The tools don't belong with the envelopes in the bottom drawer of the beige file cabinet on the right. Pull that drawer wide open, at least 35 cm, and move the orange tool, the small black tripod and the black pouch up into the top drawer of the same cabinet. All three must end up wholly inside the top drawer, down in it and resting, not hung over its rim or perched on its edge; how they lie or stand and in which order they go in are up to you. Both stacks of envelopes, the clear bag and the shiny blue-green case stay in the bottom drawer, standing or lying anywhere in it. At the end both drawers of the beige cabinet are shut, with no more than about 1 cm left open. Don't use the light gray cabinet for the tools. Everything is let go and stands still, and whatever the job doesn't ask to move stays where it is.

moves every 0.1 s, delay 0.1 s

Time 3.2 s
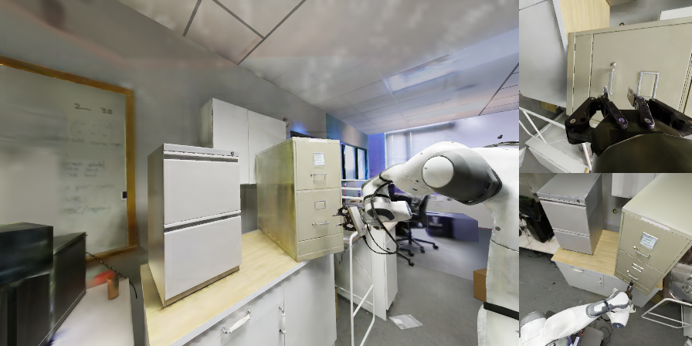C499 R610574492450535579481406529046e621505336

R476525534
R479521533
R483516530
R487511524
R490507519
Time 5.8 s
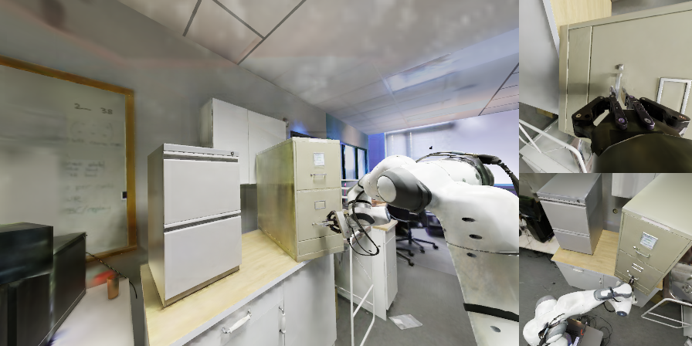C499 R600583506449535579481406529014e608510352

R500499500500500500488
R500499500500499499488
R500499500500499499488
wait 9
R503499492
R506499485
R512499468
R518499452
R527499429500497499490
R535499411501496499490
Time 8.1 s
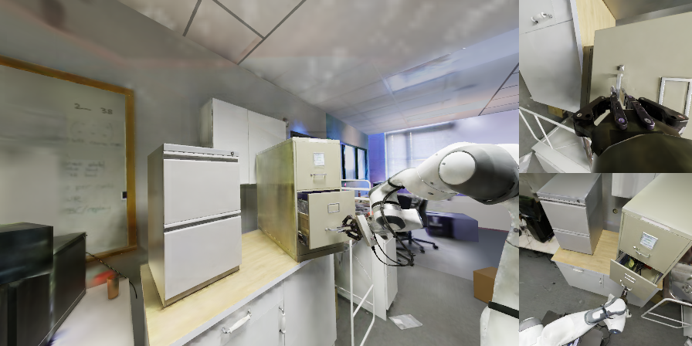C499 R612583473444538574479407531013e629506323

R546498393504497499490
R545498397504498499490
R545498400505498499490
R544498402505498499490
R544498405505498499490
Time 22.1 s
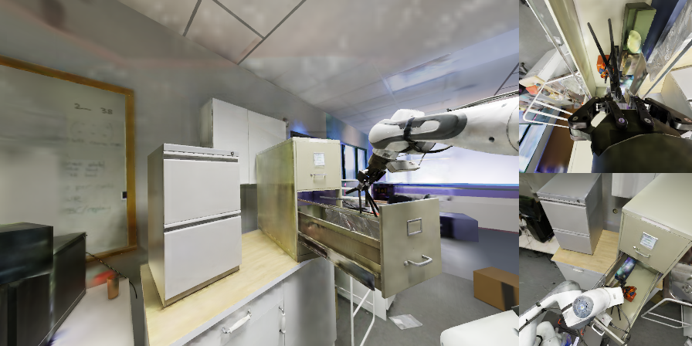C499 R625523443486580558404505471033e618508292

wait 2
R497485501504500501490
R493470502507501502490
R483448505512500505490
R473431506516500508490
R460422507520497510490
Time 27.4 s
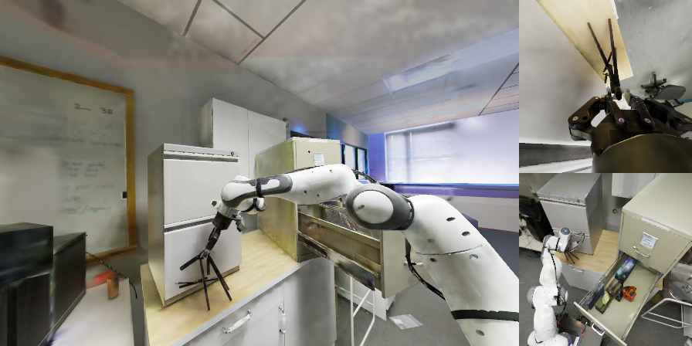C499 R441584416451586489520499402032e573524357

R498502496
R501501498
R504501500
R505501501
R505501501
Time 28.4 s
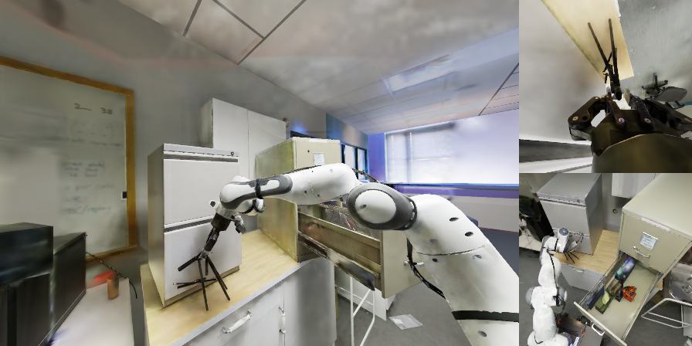C499 R440584415450586491521502402032e573523355

R500501498
hold
hold
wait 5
R499501499499500500528
R499501499499500500528
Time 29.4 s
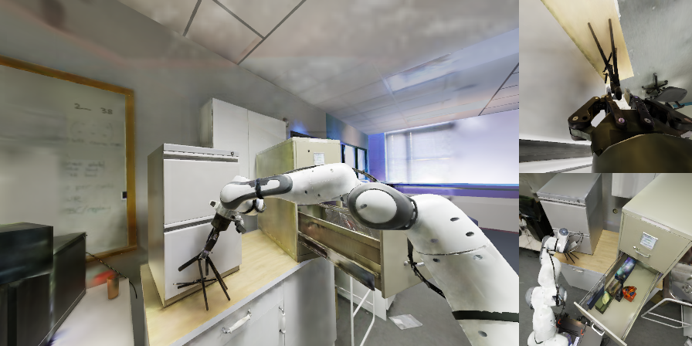C499 R440584415450586491521502402032e574523355

R499501499499500500528
R499500499499500500520
R499498501499500500512
R498497501
R498497502
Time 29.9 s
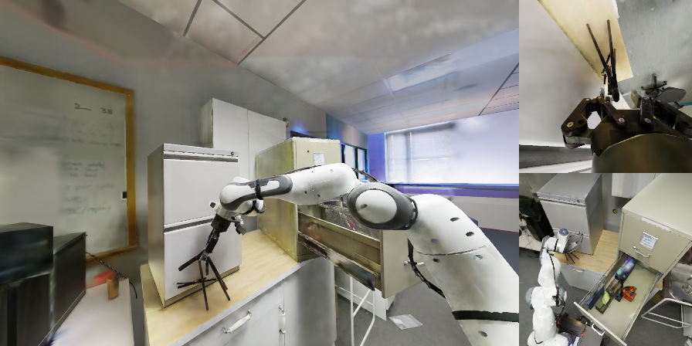C499 R441585414451586490522501402060e574523355

R498496502
R498497502
R498498502
R498499502
R498501502
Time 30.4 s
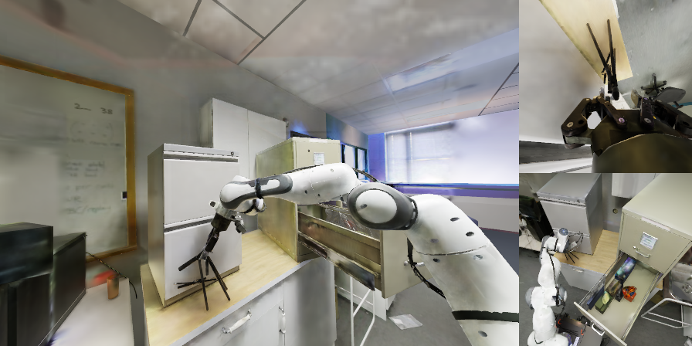C499 R441584414451586490522501402060e574523355

R498501501
R498501501
R499501500
hold
hold
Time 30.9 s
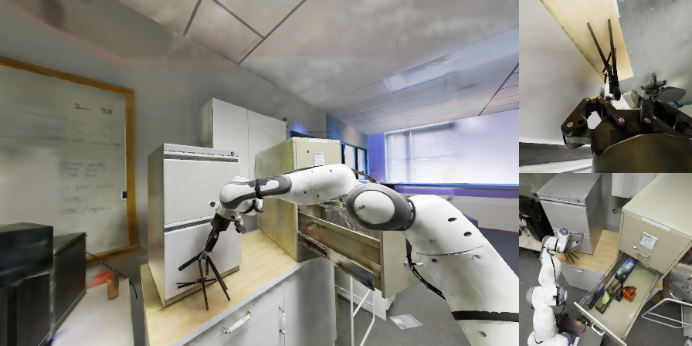C499 R440585414451586490522501402060e573523356

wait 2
R507488501
R514477502
R531461511499506499500
R547449518498511497500
R563445527496519494500
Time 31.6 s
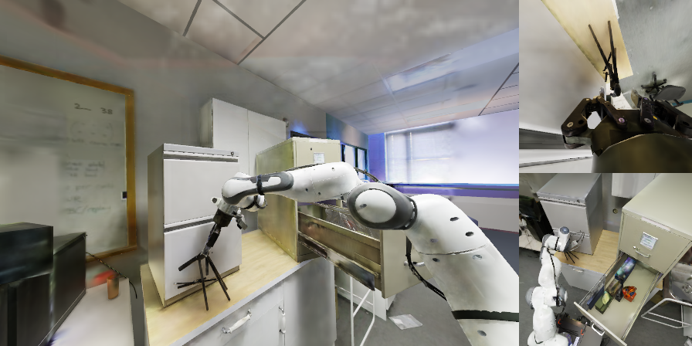C499 R443579417450586490519500402060e575522355

R572447531495524493500
R576454535494527492500
R577461536494529492500
R578467538495531492500
R579470539496532492500
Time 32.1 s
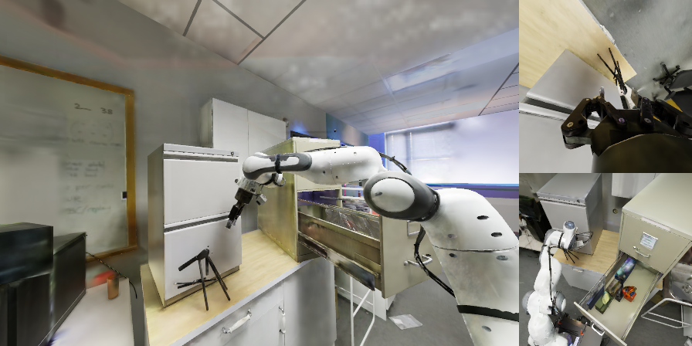C499 R468560430455589498488491401060e585515352

R580472539497533492500
R582474539497533492500
R583474538498534493500
R584475538498534493500
R584475537498534494507
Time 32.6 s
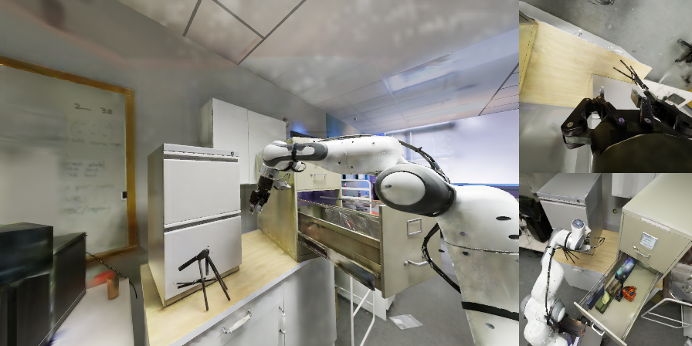C499 R499547448463593510445487418060e594511349

R584476536499534495507
R585477535499535496508
R586478534499535496500
R587480532499536496505
R587481531499536497500
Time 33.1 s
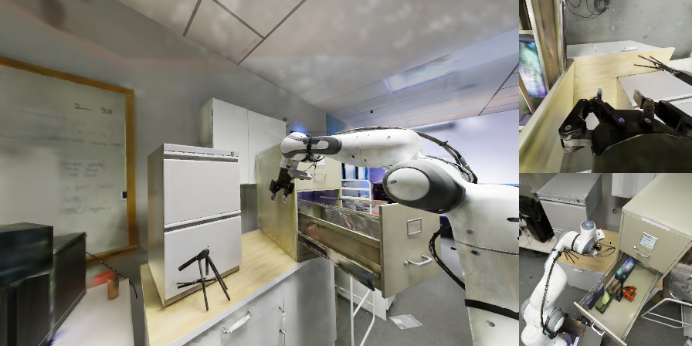C499 R527538460472594520417487446070e600509347

R588485530499537498505
R589488528498537498500
R591495526497538499505
R592500524496539500500
R592509521494540500505
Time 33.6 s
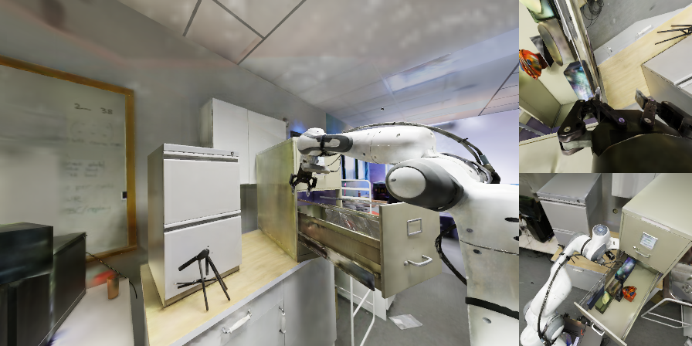C499 R559533472482595527402485490077e605508347

R591515517493541500500
R589523514491541500500
R588530513490541500500
R586537511490541500500
R585541510489541499500
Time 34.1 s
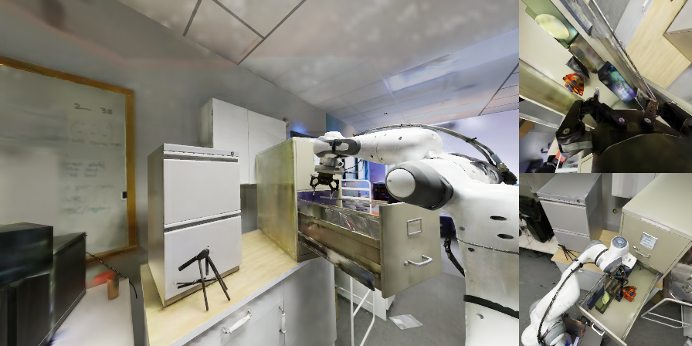C499 R592539477492597523411483542081e610509350

R583544507489540499500
R581546504489540498500
R573542503490536498500
R564538501492533498500
R549529500494526498500
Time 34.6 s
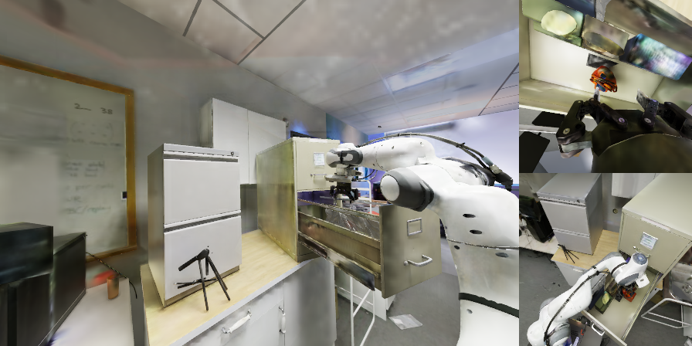C499 R624556480501600510445492583081e613512357

R537522500495520498500
R522513499497513499500
R512506499498507499500
R506501500499504499500
R504500500
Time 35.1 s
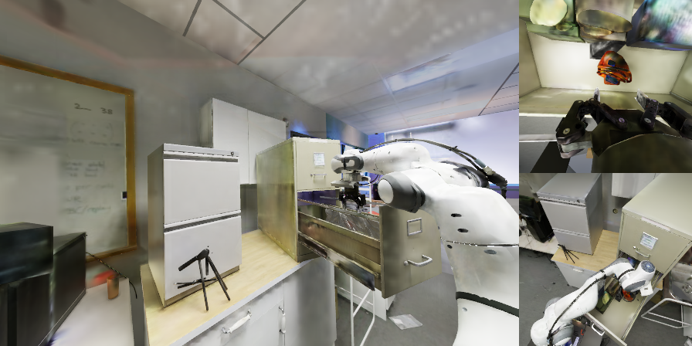C499 R632561480503600505459496591081e614513360

R504500500
R504501500
R504501500
R504501500
R504501500
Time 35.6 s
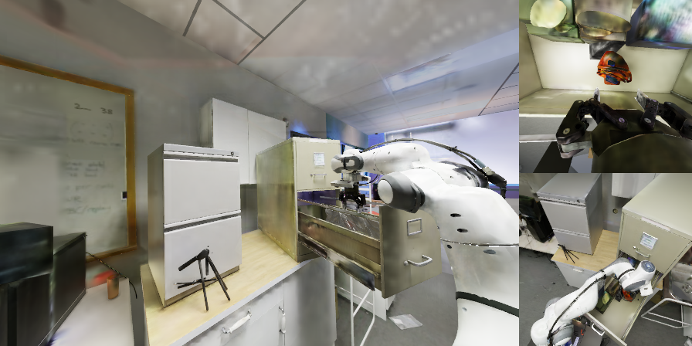C499 R632561480503600505461496592081e614514360

R503500500
R502500500
hold
hold
hold
hold
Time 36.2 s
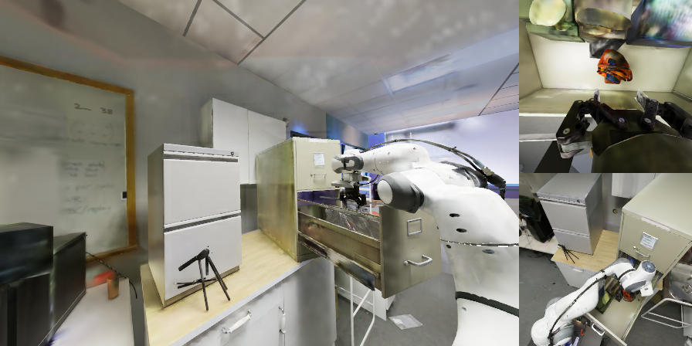C499 R633561480503600505461497592081e615514361

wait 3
R500508500498501500500
R501516500496502501500
R502528501496503501500
R503537502496503501500
R502543502497502501500
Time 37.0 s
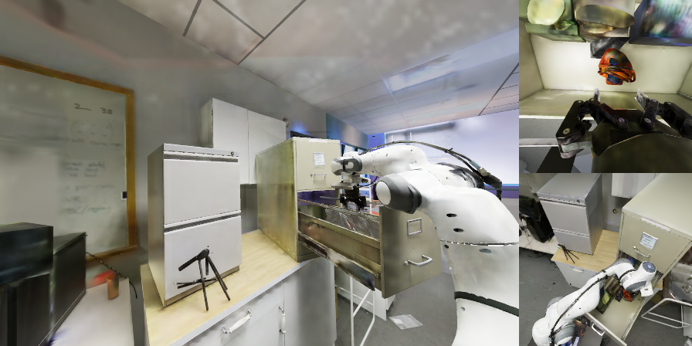C499 R634566479504600501462501593081e614515362

R500546502
R498543501
R496539499502501502500
R494530497503501502500
R493524496503501502500
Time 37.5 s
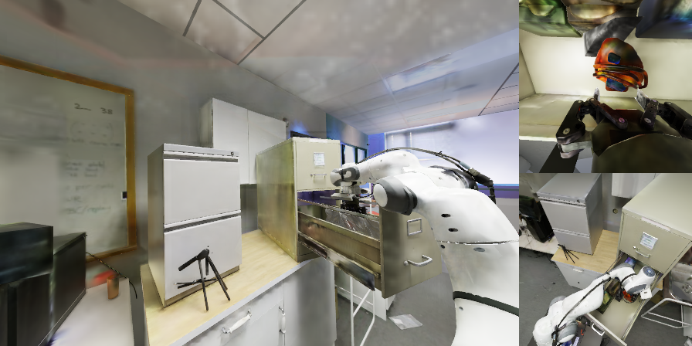C499 R635582481504600497463504593081e614516365

R493514495503500502500
R493506495503500502500
R494500495503500501500
R494498495503500501500
R494498495503500501500
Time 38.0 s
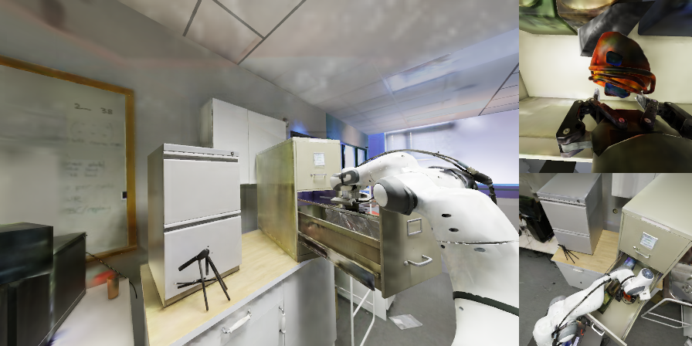C499 R634586481504600497463504593081e614516364

R495499495503500501500
R496501494
R498503493
R500504495
R502504497
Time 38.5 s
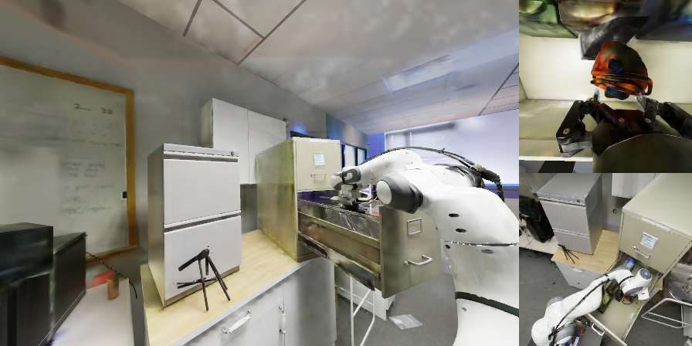C499 R633585480503600501463501593081e614514361

R502503500
R502501501
R501500502
R501499502
R501499502
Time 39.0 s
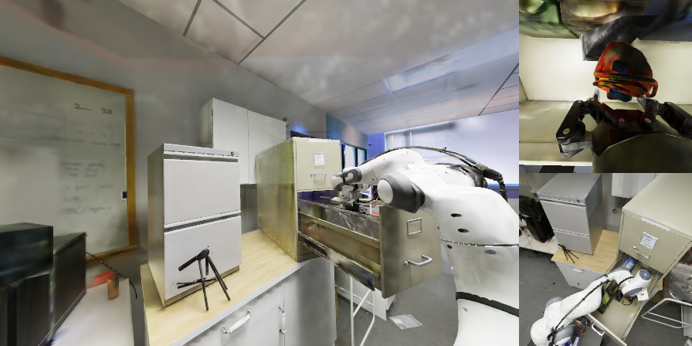C499 R633586479503600500463501593081e614514360

R501499502
R501499502
R501499502
R500499502
R500500502
R500500502
R500500502
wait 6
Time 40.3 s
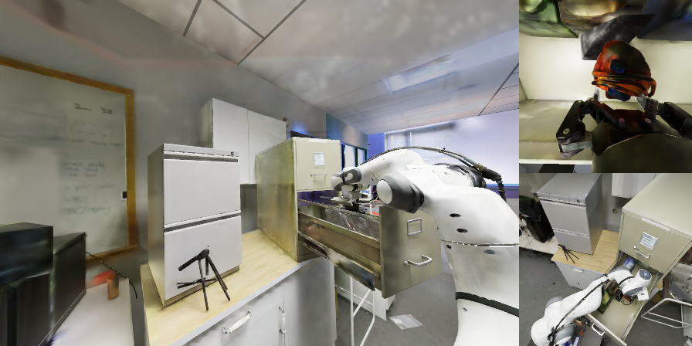C499 R633586480504600500463501593081e614514361

hold
hold
hold
R501500498499501501460
R501500498499501501460
R500500499499500501460
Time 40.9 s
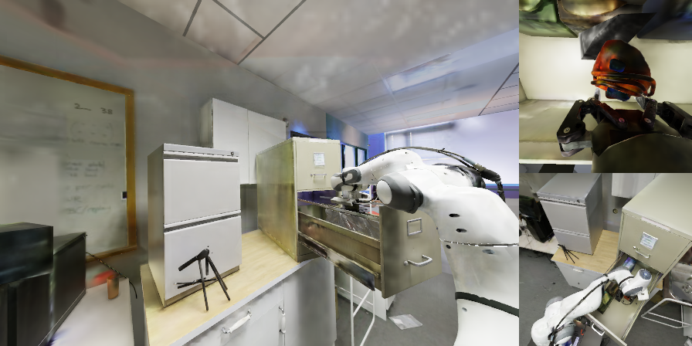C499 R633586480504600500464501593069e614514361

R499500500500500501460
R499500500500500501460
R499500500500500501460
R499500500500500501460
R499500500500500501460
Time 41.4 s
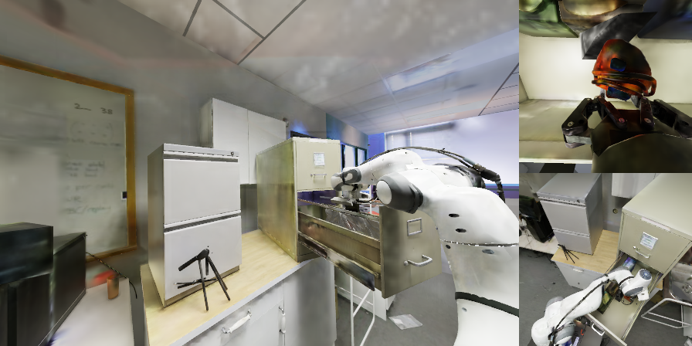C499 R633586479504600500464502593058e614514361

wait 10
R499490500
R499480500
R502461504502497494490
R505442509506495487490
R504430512509494483490
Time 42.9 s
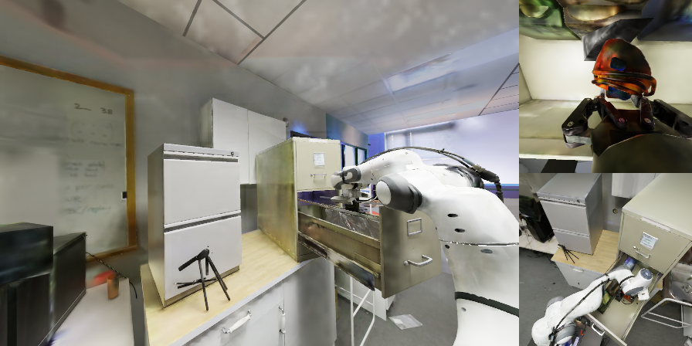C499 R633581480505600499463502593058e613514361

R501426511510493481490
R495434506509495484490
R493442503508496487490
R497459500506498490490
R501471499504499493490
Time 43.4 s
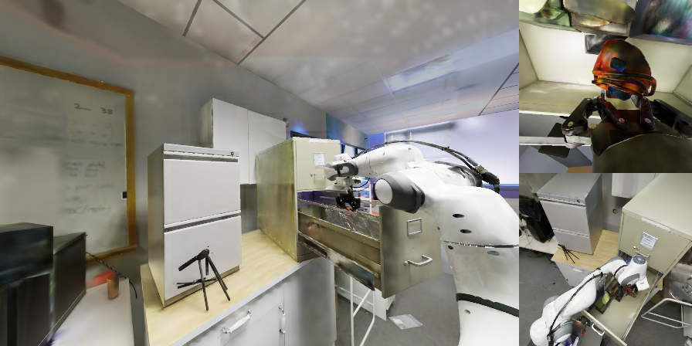C499 R631564483519598508456501590058e611513360

R505480498503501494490
R506483499503501495490
R506484499503501495490
R505484500503501495490
R503485499503500496490
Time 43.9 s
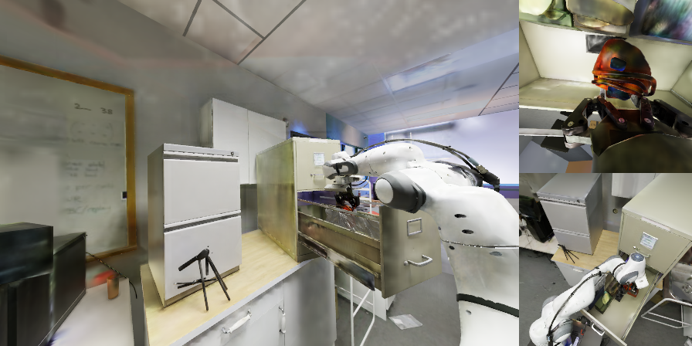C499 R631562483522597509456502590058e611513359

R501488499503500498490
R500493499
R501498499
R502502500
R501505500
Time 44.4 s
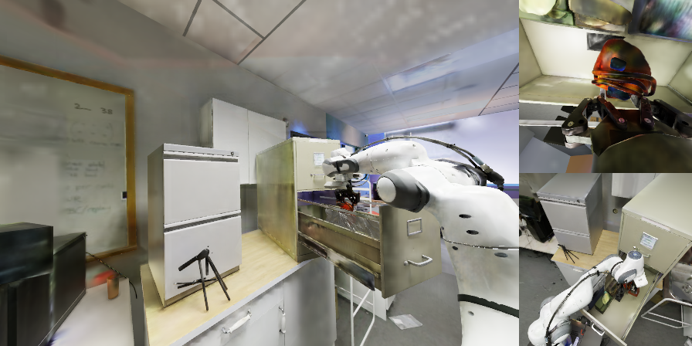C499 R632557483524596512456500590058e611512357

R500505501
R500504501
R500501502
hold
hold
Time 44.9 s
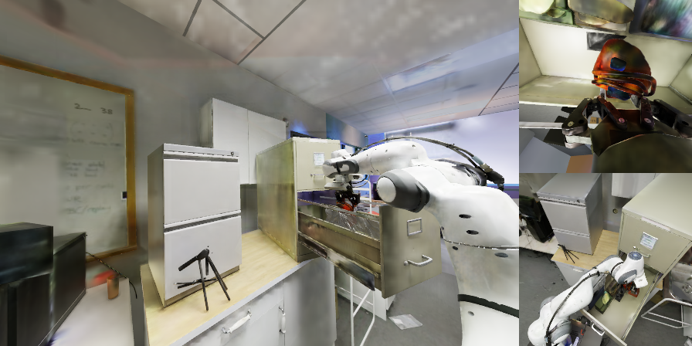C499 R632559483524596511456501590058e611512357

hold
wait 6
R493487501502498498490
R486474502504497496490
R471454502507494494490
R458439502510493493490
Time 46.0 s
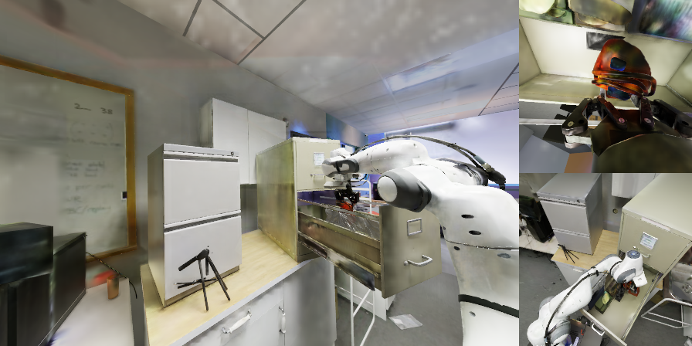C499 R629554483527595515453499588058e610511355

R446431500512492493490
R440430498513492494490
R437435495512492495490
R436439494512493496490
R434446493511493496490
